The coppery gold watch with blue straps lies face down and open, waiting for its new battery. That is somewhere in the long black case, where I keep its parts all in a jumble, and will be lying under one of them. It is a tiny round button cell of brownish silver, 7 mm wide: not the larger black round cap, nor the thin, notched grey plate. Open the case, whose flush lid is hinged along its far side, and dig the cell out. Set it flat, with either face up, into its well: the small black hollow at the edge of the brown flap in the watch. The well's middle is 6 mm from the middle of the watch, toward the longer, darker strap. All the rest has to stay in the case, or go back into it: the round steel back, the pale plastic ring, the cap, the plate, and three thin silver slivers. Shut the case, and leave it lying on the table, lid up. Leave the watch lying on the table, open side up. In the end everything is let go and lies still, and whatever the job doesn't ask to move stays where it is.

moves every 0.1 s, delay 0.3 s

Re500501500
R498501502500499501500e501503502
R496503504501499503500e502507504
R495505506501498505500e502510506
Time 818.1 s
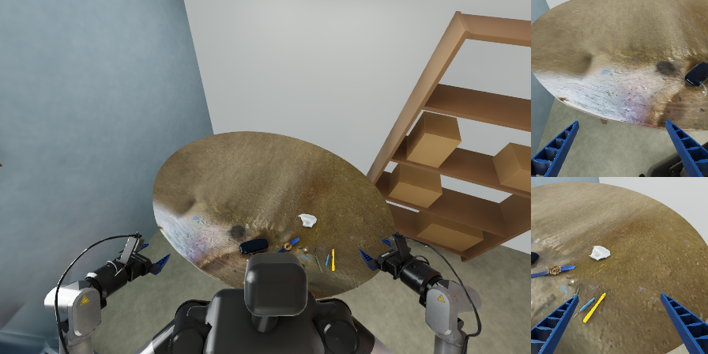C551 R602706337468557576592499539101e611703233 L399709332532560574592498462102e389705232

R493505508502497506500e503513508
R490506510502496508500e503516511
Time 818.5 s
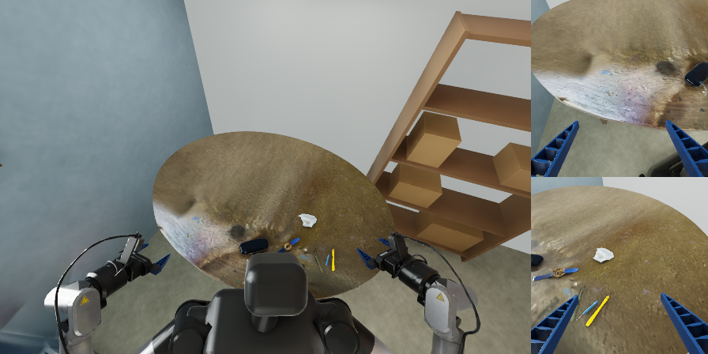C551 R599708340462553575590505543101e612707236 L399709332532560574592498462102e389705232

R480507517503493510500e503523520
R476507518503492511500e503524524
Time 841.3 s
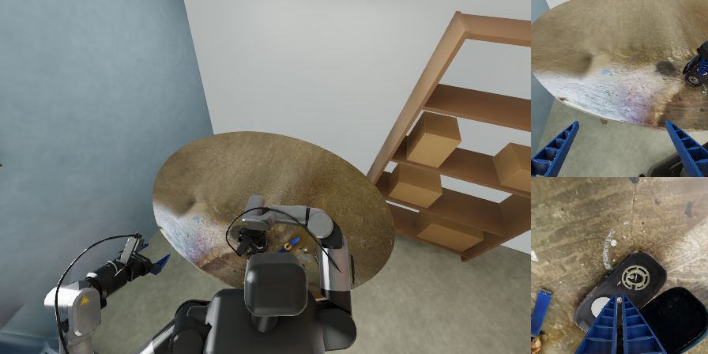C551 R487755355497600494411500546005e549670337 L399709332532560574592498462102e389705232

R499498500
hold
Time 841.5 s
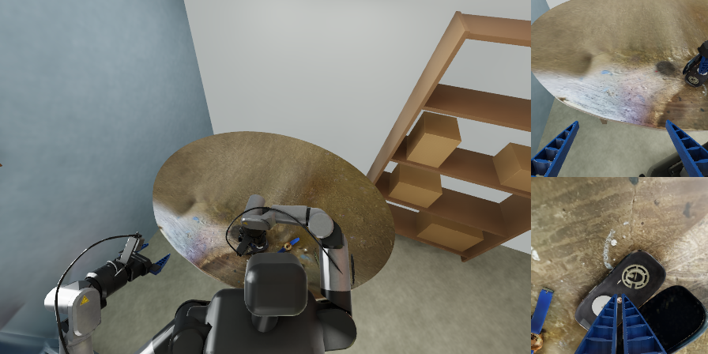C551 R487755355497600494411500546005e549670337 L399709332532560574592498462102e389705232

hold
hold
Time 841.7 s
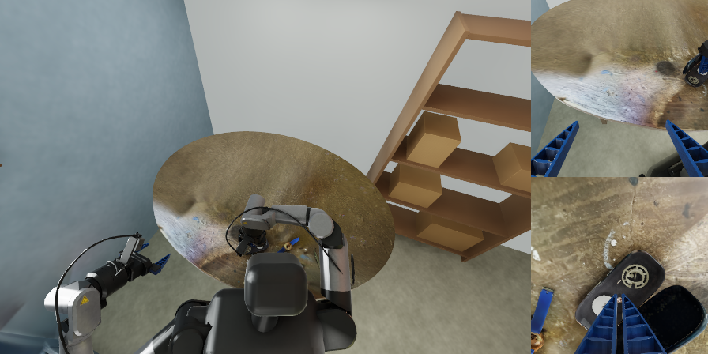C551 R487754355497600494411500546005e549670337 L399709332532560574592498462102e389705232

R505496500
R511494501
R528494502500503499500
R541495503500507499500
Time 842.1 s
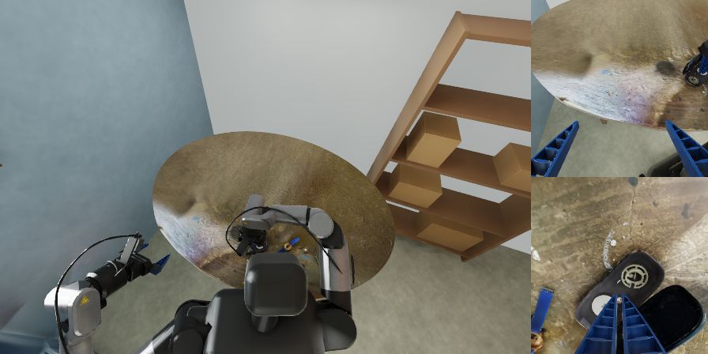C551 R487754356496600494411500546005e550669337 L399709332532560574592498462102e389705232

R553498505500511500500
R557501505500512500500
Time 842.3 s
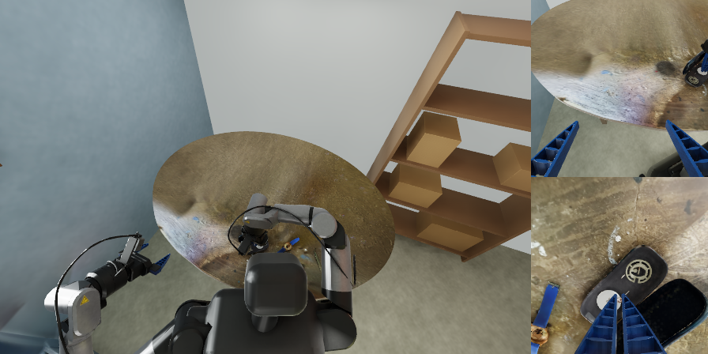C551 R494752356497600494413500549005e556668336 L399709332532560574592498462102e389705232

R556505504500511500500
R551507504500509500500
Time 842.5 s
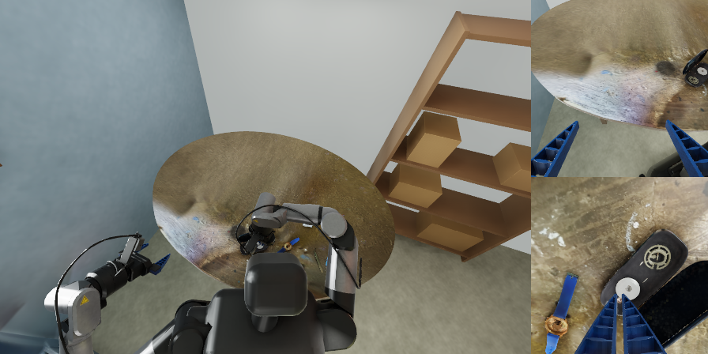C551 R505751357496600494417500556005e566666335 L399709332532560574592498462102e389705232

R541507503499506499500
R533507502499504499500
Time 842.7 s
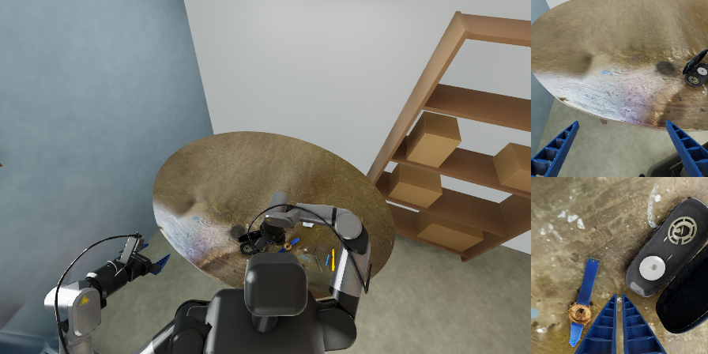C551 R513752357495600495420499560005e573666333 L399709332532560574592498462102e389705232

R522506500500503500500e519507495
R514505500e513506497
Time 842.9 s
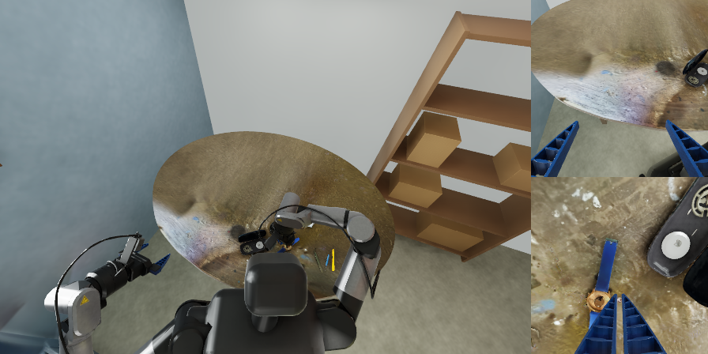C551 R522753358495600495423500564005e580666330 L399709332532560574592498462102e389705232

R506503499
R502502499
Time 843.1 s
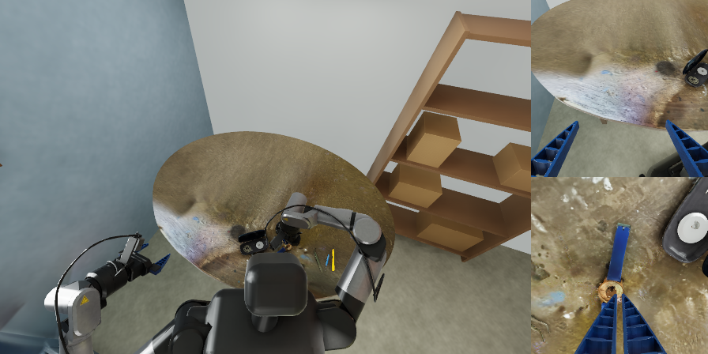C551 R528754358495600495425500566005e585667329 L399709332532560574592498462102e389705232

R501502499
R501502499
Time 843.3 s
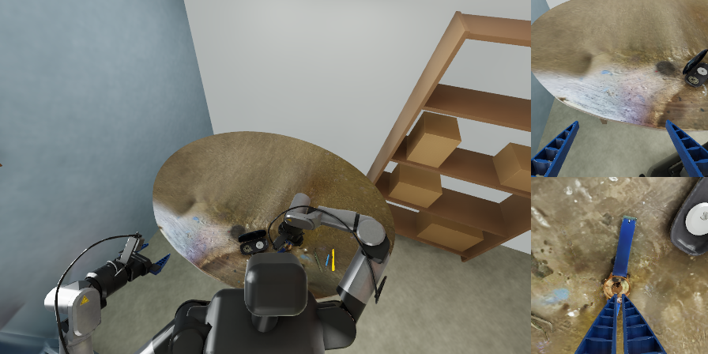C551 R528754358495600495425499566005e586668328 L399709332532560574592498462102e389705232

R501502499
R501502499
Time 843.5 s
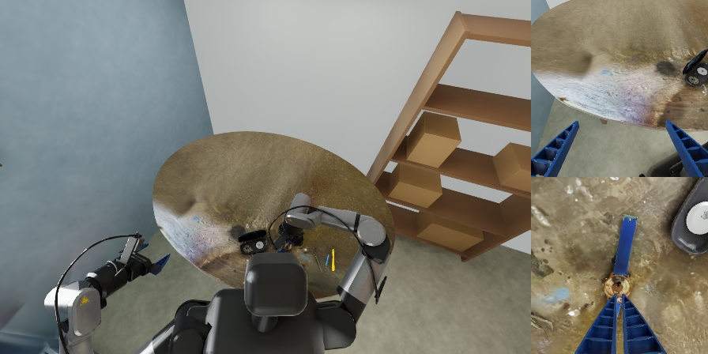C551 R529754358495600495425500566005e586668328 L399709332532560574592498462102e389705232

hold
hold
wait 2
